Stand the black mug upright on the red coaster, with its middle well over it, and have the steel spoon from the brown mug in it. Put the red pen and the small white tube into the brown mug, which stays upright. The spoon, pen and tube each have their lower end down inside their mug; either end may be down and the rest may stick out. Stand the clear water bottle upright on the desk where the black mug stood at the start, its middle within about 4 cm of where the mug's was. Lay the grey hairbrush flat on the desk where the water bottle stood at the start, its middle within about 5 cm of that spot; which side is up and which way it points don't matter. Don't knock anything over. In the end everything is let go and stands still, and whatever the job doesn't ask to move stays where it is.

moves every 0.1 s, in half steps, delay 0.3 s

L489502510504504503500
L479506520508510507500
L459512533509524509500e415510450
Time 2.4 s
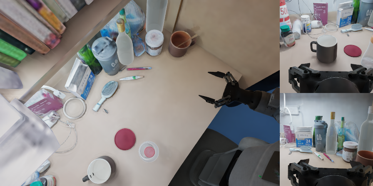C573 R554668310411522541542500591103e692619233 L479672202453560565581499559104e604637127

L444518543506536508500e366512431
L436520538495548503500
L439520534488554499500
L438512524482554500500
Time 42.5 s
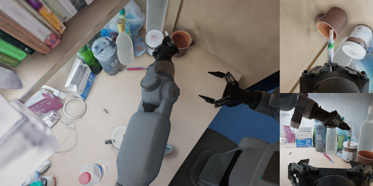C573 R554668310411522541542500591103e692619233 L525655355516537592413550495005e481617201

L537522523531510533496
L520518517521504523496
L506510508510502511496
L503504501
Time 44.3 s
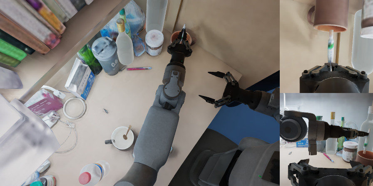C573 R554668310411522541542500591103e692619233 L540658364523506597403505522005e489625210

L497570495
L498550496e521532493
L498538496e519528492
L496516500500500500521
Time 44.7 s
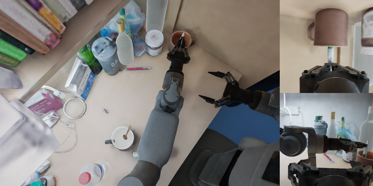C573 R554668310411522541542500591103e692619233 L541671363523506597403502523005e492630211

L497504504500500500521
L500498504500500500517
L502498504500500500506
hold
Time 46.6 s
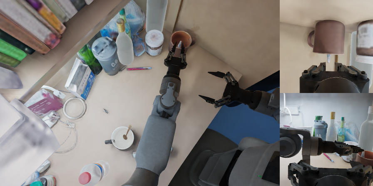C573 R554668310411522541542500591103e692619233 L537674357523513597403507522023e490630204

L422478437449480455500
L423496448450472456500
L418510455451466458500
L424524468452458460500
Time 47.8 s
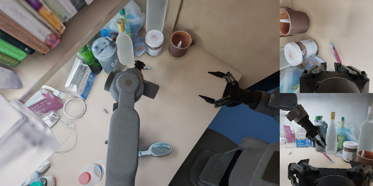C573 R554668310411522541542500591103e692619233 L494686334508582556467555423021e482620200

L477538508485474492500
L482518500493486495500
L494506501
L495500498
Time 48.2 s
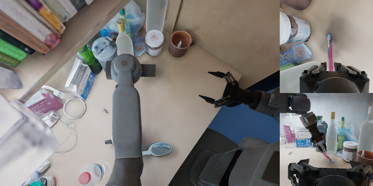C573 R554668310411522541542500591103e692619233 L488697338502591540499540409021e489623215

hold
hold
hold
L497508504500498500500
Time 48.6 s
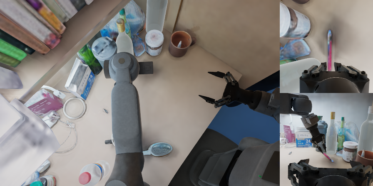C573 R554668310411522541542500591103e692619233 L486699338502592539504539408021e490623217

L497516506500496500500
L500520509
L502522508
L502518504498500501492
L500514500498500501492
L500508500500500500482
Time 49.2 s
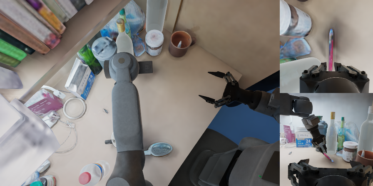C573 R554668310411522541542500591103e692619233 L486701339502592539506539408021e491623218

L502506499501500502486e494488501
L502504499498500501492e493486499
L500504496498502501492
L501504497498502501492
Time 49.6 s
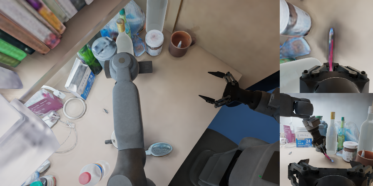C573 R554668310411522541542500591103e692619233 L486702340502592539506539408010e492623219

L501504497
L501504497
hold
hold
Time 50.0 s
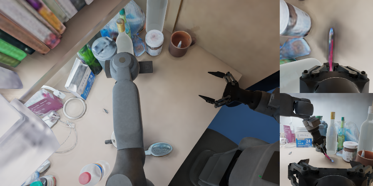C573 R554668310411522541542500591103e692619233 L486702340502592539505539408009e491622219

hold
hold
hold
hold
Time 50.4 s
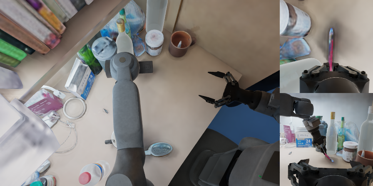C573 R554668310411522541542500591103e692619233 L486702340501592539505539408009e491622219

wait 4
L505486488
L510470481
L518436483508506503492
L528406492514512506492
L530384518529528516492
L533374546541542526492
L539376552546548532492
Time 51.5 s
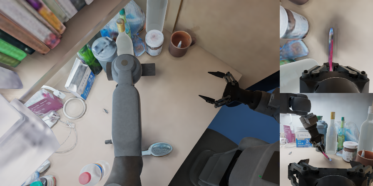C573 R554668310411522541542500591103e692619233 L488696335501592539503539408009e488621214

L546380553548548536492
L556396550549548537492
L560406550549546537492
L565426547547542538492
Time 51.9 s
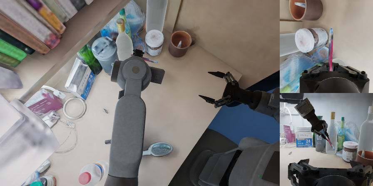C573 R554668310411522541542500591103e692619233 L493673343498577564470560426009e482617204

L570436547549538542492e506520490
L581462543550534544492e515536499
L589480541550532544492
L595502538547526541492
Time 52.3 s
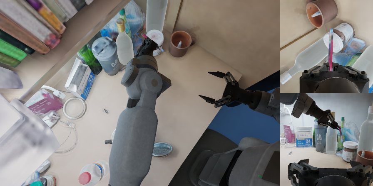C573 R554668310411522541542500591103e692619233 L504656354503550587433565465009e480616200

L582514536543518538492
L562524524530512527492
L540520515520506517492
L512506510511500508492
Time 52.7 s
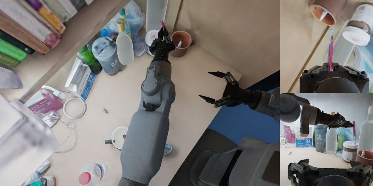C573 R554668310411522541542500591103e692619233 L521653362511518598411545501009e484623202

L506502503
L497492504
L499492503
L499492503
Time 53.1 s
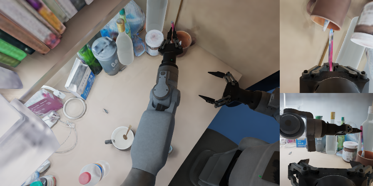C573 R554668310411522541542500591103e692619233 L529657365513508599407535510009e488628206

L499492503
L499492503
L501496502
hold
hold
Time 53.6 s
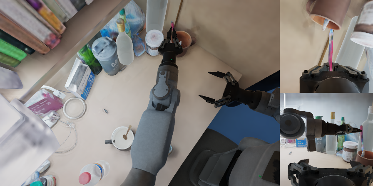C573 R554668310411522541542500591103e692619233 L528656365513507599407535510009e489628206

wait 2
L506514499500502504492
L512526498499504507492
L516556496499504507492
L518576495
L512582493
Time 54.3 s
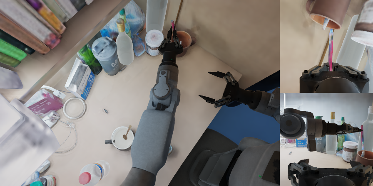C573 R554668310411522541542500591103e692619233 L529657365514507599406533511009e489628207

L509570495
L504550498
L505540497
L501522497498500501517e512516496
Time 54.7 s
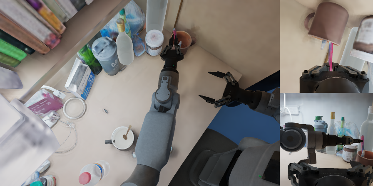C573 R554668310411522541542500591103e692619233 L532669365515507599406530512009e492632208

L501512497498502501517e508512494
L497502499500500500515
L496502500500498500505
L497504499
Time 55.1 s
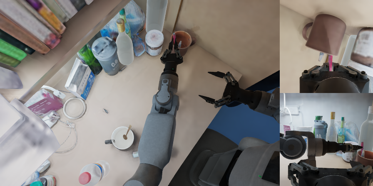C573 R554668310411522541542500591103e692619233 L533675364516508598405530513016e495636208

hold
hold
hold
hold
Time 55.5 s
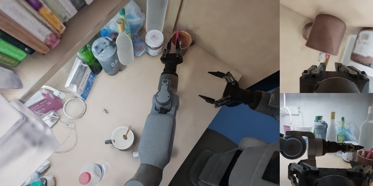C573 R554668310411522541542500591103e692619233 L533675365515508599405530513025e495636208

hold
hold
L497488490
L495476482
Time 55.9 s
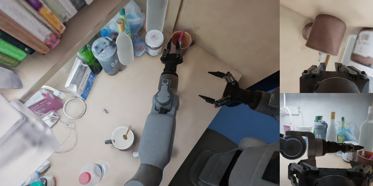C573 R554668310411522541542500591103e692619233 L533675364515508599405530512025e495636208

L496452466500502500540
L497434452502502499540
L496430441502502499540
L502436436502502499526
L505452450502502499515
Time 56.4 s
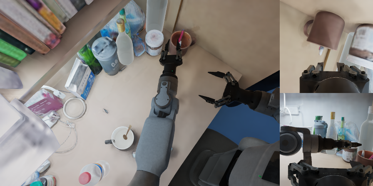C573 R554668310411522541542500591103e692619233 L531670359515508599405530512045e491634203

L506466465502502499506
L507482483
L503490494
L504496500
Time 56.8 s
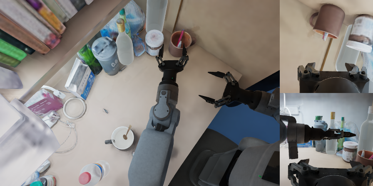C573 R554668310411522541542500591103e692619233 L529660349515507599405530512079e485629192

hold
hold
hold
hold
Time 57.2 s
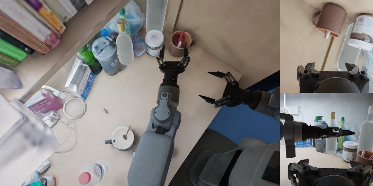C573 R554668310411522541542500591103e692619233 L530659347515507599405530512080e485629190

hold
hold
hold
hold
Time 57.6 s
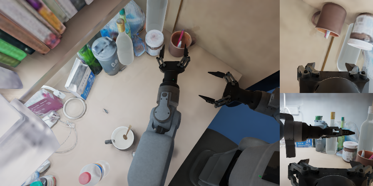C573 R554668310411522541542500591103e692619233 L530659347515507599405530512080e485629190

hold
hold
hold
hold
